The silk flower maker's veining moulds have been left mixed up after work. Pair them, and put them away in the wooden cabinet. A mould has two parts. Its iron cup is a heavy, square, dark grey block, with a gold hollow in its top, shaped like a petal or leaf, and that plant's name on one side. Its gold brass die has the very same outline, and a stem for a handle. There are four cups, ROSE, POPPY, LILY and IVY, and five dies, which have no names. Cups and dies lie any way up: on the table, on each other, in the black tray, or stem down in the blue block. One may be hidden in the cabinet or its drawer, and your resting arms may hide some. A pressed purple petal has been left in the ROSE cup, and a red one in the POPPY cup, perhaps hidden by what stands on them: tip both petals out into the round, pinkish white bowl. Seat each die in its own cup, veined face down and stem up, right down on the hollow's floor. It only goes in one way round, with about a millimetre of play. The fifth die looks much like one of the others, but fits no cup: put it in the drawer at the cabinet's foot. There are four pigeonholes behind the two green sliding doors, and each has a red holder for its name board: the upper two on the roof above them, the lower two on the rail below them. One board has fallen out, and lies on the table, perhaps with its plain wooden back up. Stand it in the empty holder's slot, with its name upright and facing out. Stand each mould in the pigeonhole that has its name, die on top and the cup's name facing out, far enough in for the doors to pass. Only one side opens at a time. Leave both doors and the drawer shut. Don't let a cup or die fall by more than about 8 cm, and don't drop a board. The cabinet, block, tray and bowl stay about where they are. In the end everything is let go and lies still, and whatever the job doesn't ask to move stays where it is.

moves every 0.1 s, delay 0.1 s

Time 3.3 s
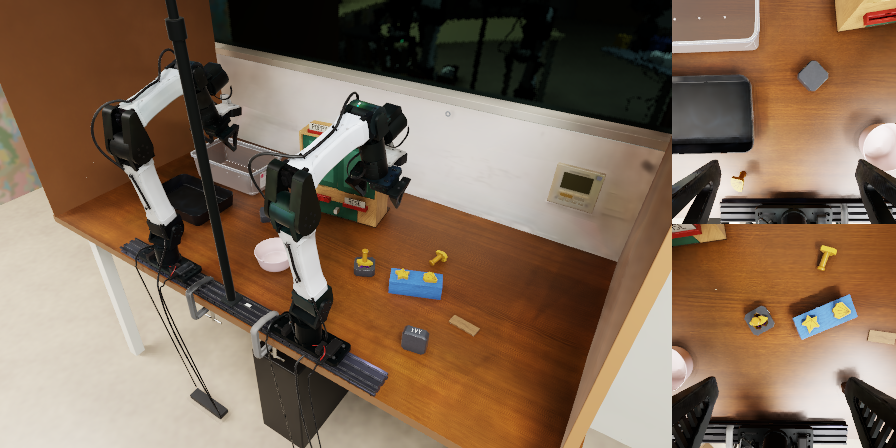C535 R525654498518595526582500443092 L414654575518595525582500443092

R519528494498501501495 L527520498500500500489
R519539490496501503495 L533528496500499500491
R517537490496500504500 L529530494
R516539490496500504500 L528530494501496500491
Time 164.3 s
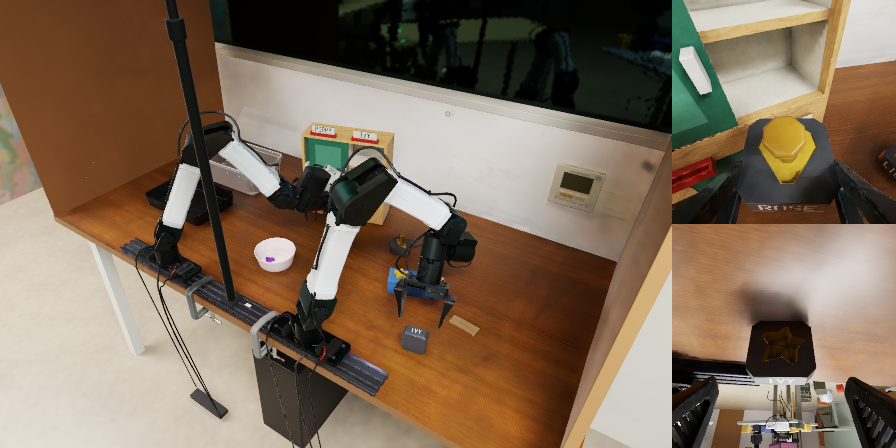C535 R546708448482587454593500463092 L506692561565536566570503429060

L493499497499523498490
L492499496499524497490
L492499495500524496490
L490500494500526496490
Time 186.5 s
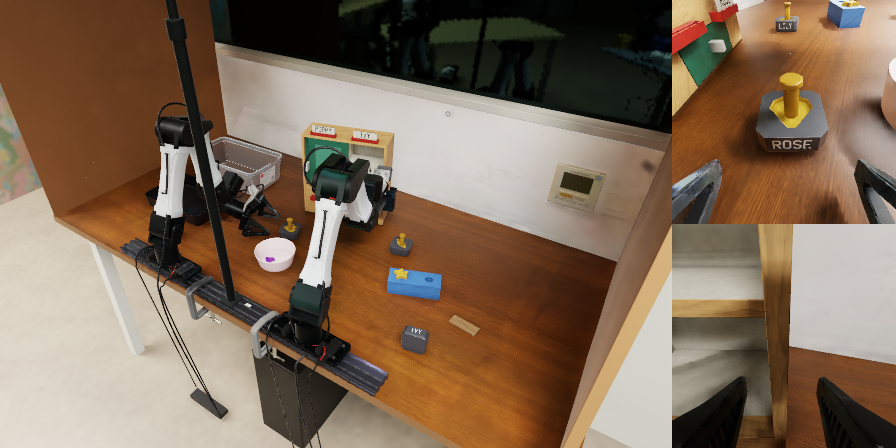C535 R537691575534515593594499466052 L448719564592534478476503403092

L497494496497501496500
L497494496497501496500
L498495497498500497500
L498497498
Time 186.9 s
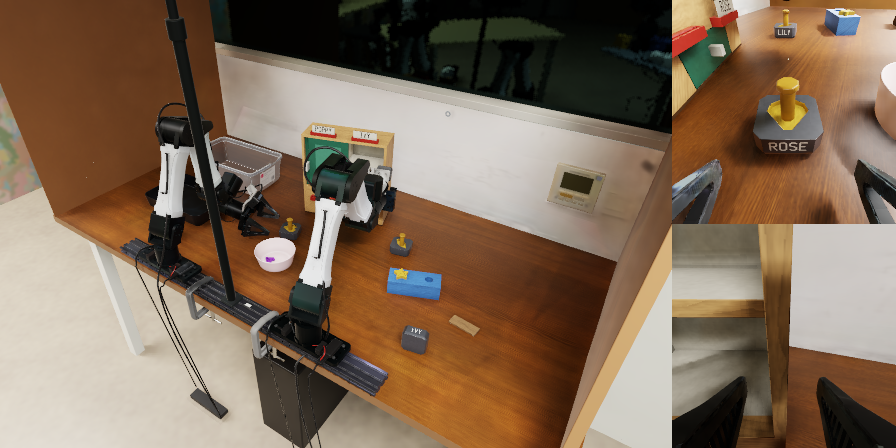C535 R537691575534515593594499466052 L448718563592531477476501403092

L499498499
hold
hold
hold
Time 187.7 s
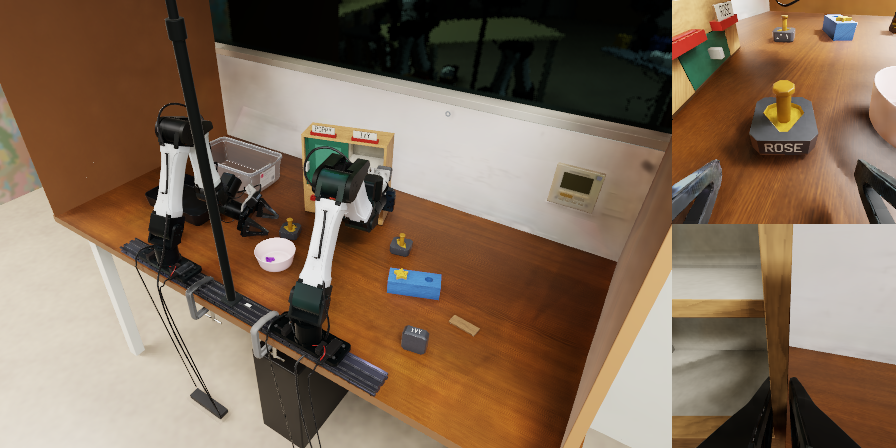C535 R537691575533515593594499466010 L447717563593529477476499403092

R497500497500503500493
R495500496500505500493
R494501495500506500493
R493501494500507501492
R492501494500507501492
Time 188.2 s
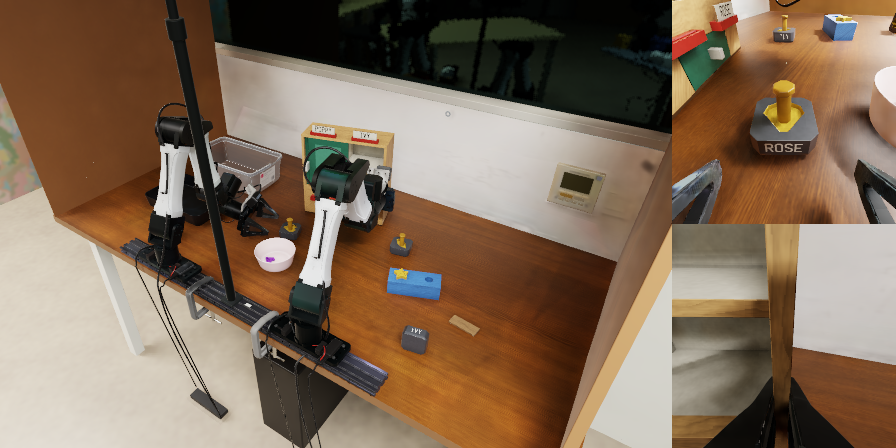C535 R536691575535515593594499465009 L447717563593529477476500403092

R491501493500507501492
R489501492500507501492
R488501492499507502492
R488501492499507502492
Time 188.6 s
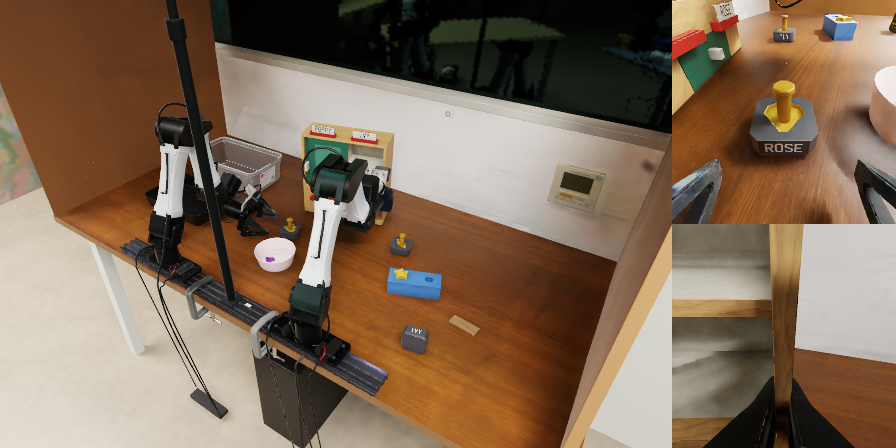C535 R536691575538514591592498462009 L447717563593529477476500403092

R486501492499506502492
R486501491499506502492
R485501491499506502492
R486501492499505502492
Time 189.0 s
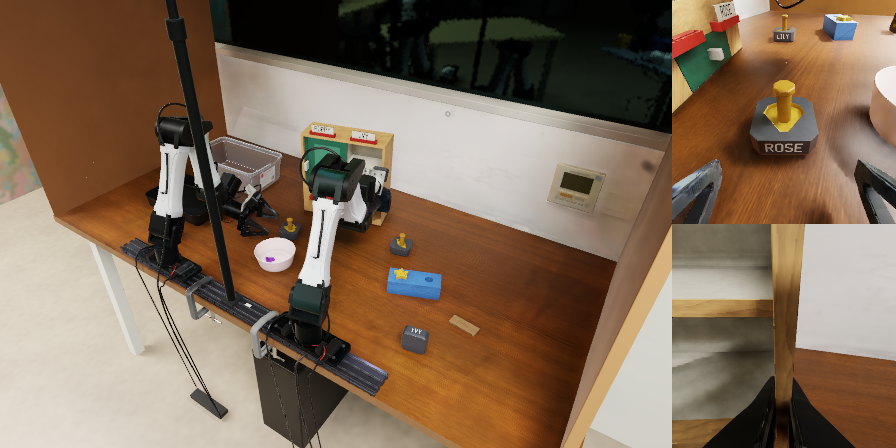C535 R535691574542514590591498458009 L447717563593529477476500403092

R487501493499504502492
R488500494499503502492
R489500494499503502492
R489500494499503502492
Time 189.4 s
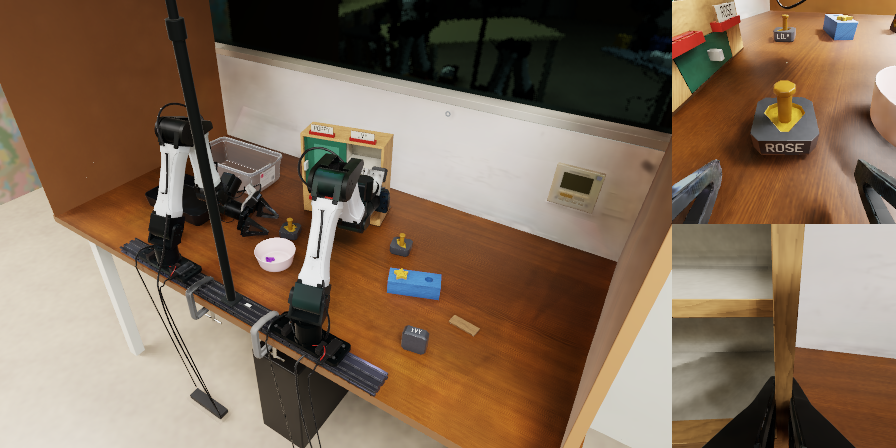C535 R535691574543514589590498457009 L447717563593529477476500403092

R489500494499503502492
R489500494499503502492
R489500494499503502492
R489500494499503502492
R489500494499503502492
R489500494499503502492
R489500494499503502492
R489500494499503502492
R489500494499502502492
R489500494499502502492
R487500493499503502492
R485501493499503502492
R486501493499503502492
R486501493
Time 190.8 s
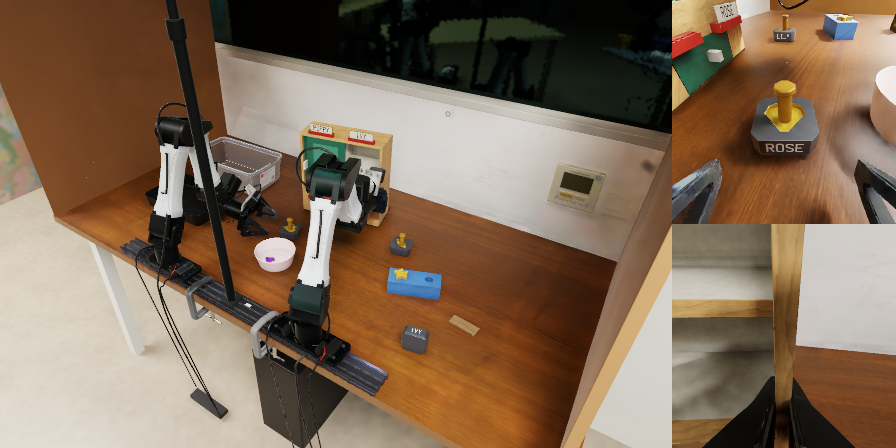C535 R533691573546514588589498454009 L447717563593529477476500403092

R486501493
R485501493499501502492
R486501494
R487501495
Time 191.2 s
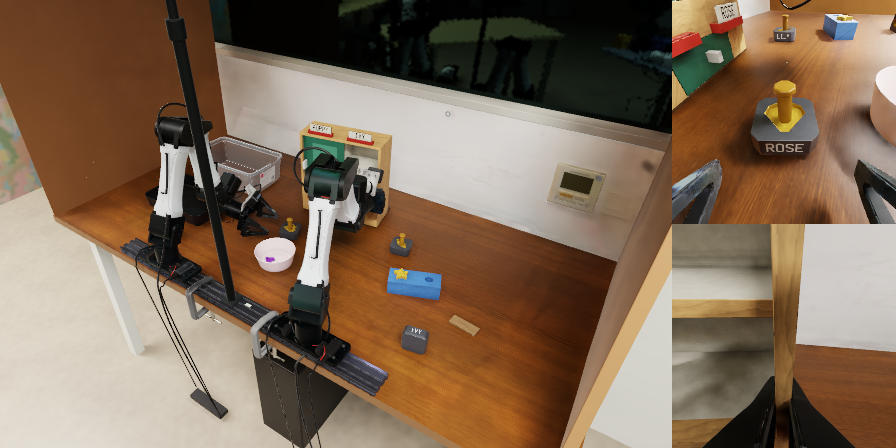C535 R532691572548514586587498451009 L447717563593529477476500403092

R488501496
R488501496
R490501498
R492500499
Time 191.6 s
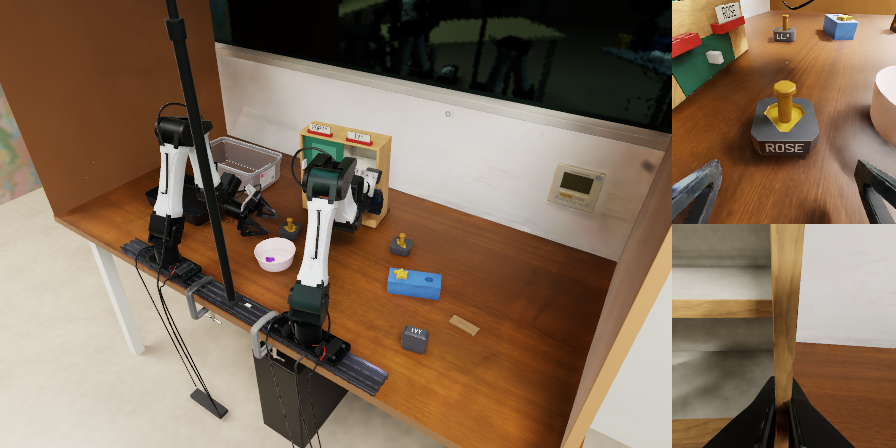C535 R531691571550515585586498449009 L447717563593529477476500403092

R493500501500497501492
R494500501500497501492
R494500501500497501492
R494500501500497501492
R494500501500497501492
R494500502500497501492
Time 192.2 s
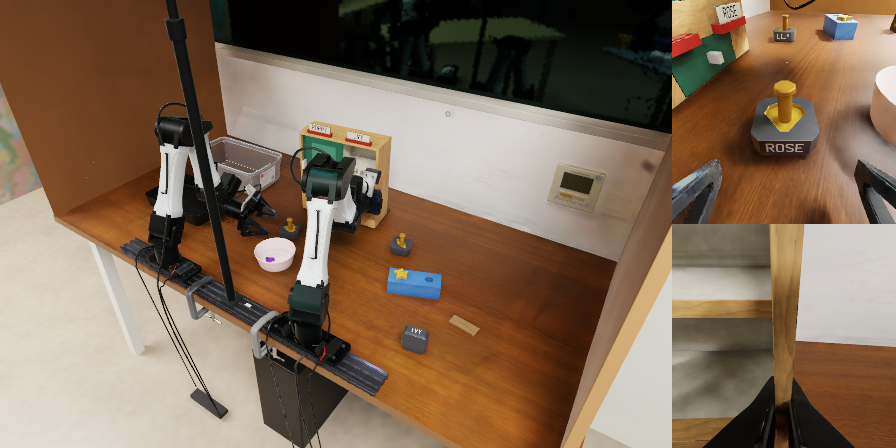C535 R531691570551515585586498449009 L447717563593529477476500403092

R494500502500497501492
R495500502501497501492
R495500502501497501492
R495500502500497501492
R495500502500497501532
R494500502501497501532
R498499502501497500521
R510496500
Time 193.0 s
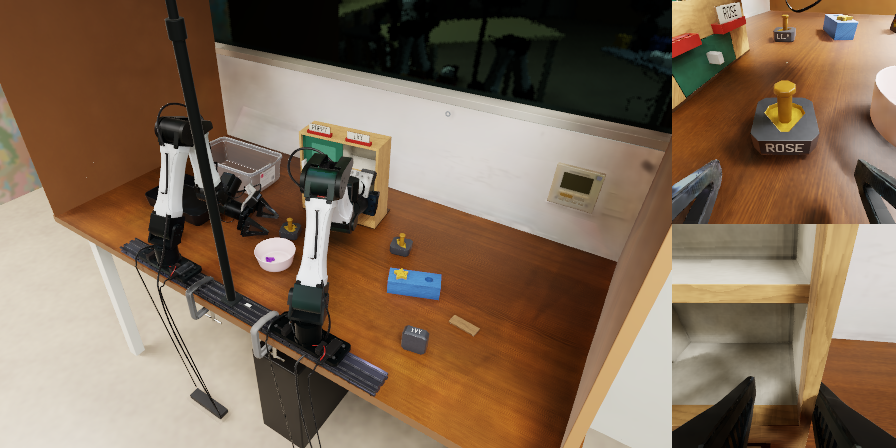C535 R527692571547517587588500452040 L447717563593529477476500403092

R504494490
R497493481
R492492472
R491490469
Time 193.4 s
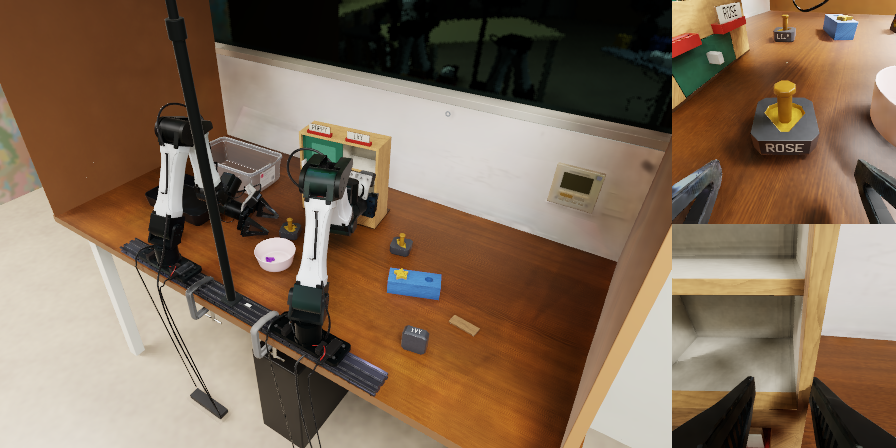C535 R525692567546517587589500454040 L447717563593529477476500403092

R494492474496502500500
R496495481492502502500
R501495483490503504508
R505495482489503504508
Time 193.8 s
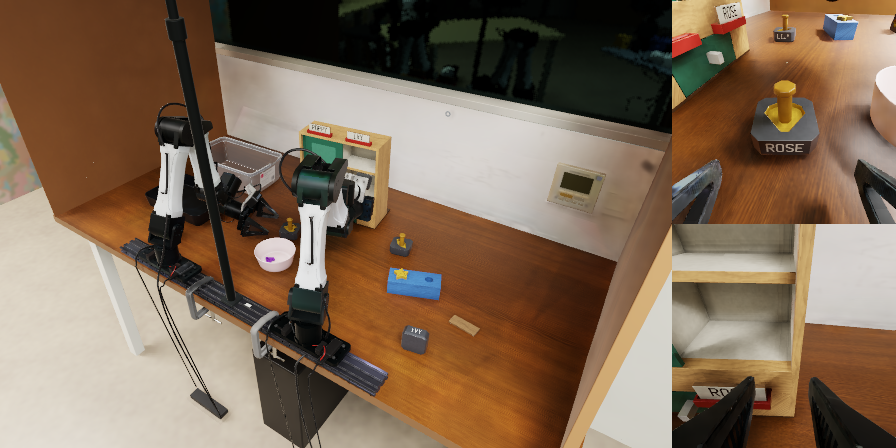C535 R521691558544526586589499455044 L447717563593529477476500403092

R507496479488503505508
R509496477488502505500
R513495474488502505507
R515493472488503505505
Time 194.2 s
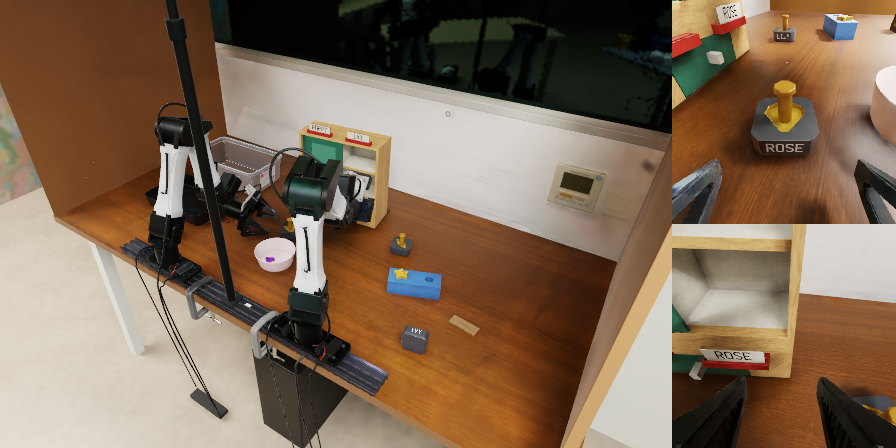C535 R520692551540543581590498456053 L447717563593529477476500403092

R516492471488502504507
R518489471489502504505
R520487470490501503508
R521484470490500502506
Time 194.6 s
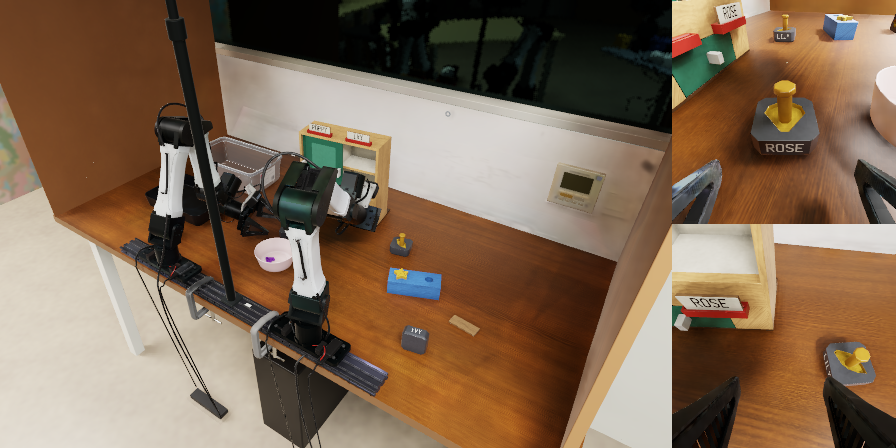C535 R522696535535565567589499455064 L447717563593529477476500403092

R518483483494499500500
R519484483494498499506
R520488476491498500506
R520488476492499499500
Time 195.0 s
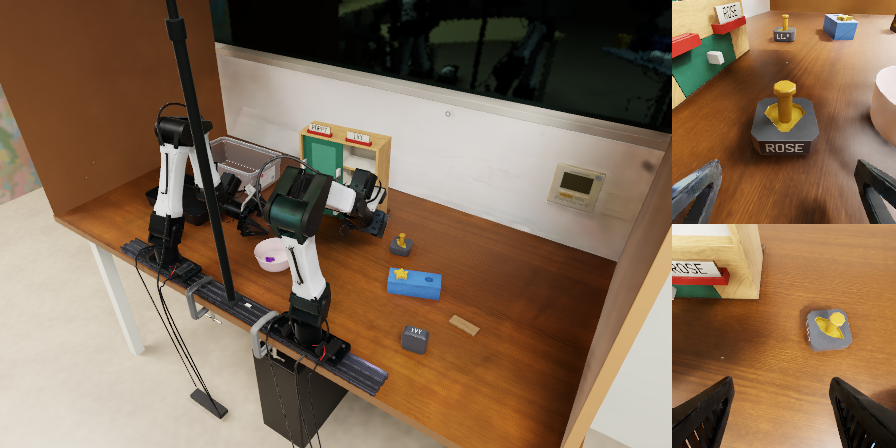C535 R524696524529576558589500455072 L447717563593529477476500403092

R521486477492498499506
R522487473491497500506
R524489470490497499500
R524489470490496499507
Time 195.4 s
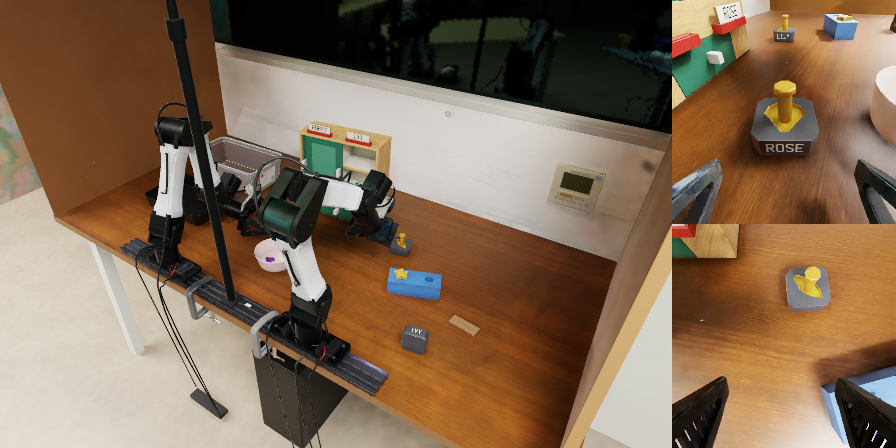C535 R527697514524584548589501454078 L447717563593529477476500403092

R523491468489496499507
R524492466489496499500
R521491479493496497500
R522492479492495498506
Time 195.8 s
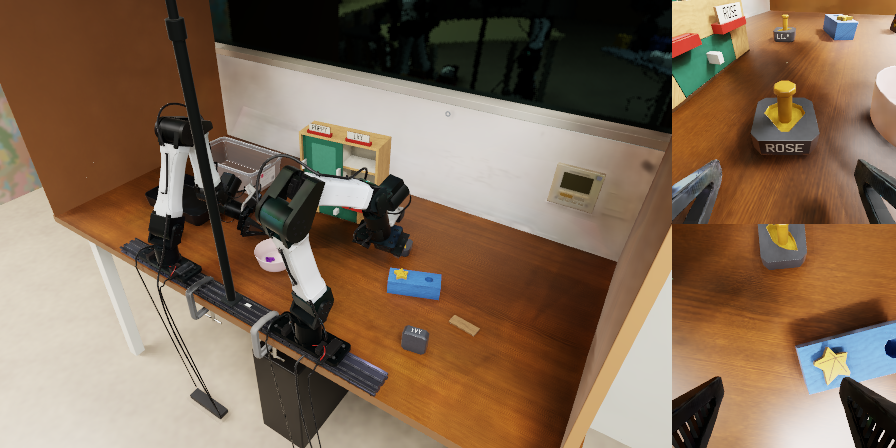C535 R530697501518591537589501454085 L447717563593529477476500403092

R522495472489495500506
R525499464487496501500
R521500475490496499500
R521501474489495500500
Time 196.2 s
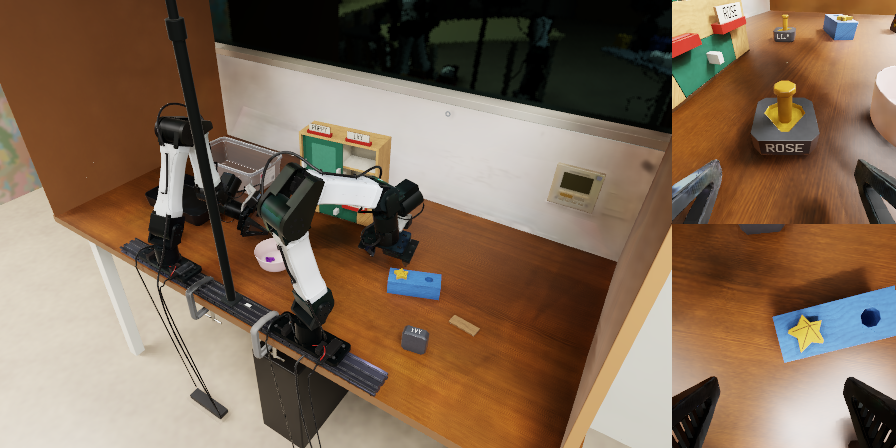C535 R533697492513595528589501455090 L447717563593529477476500403092

R523502467486495501500
R526504460484496502500
R526504457482496502500
R526505455481495503500
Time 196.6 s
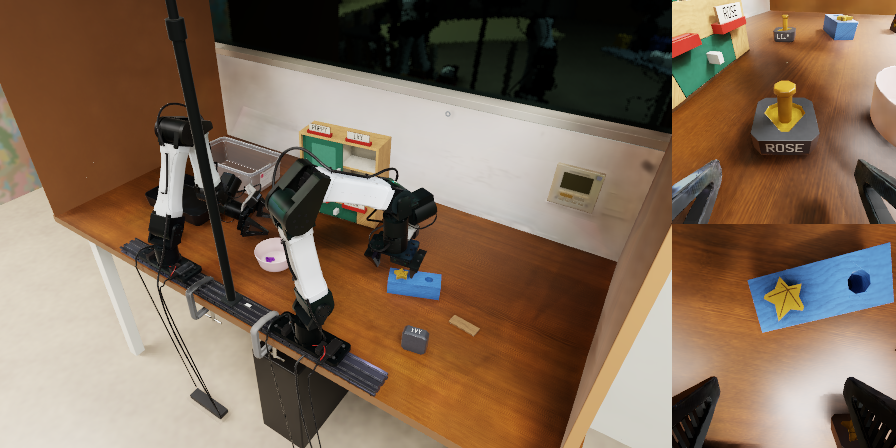C535 R535698482506598517590502456090 L447717563593529477476500403092

R525505459482495502500
R525506457480494503500
R523506454478494505500
R522505460481495503500
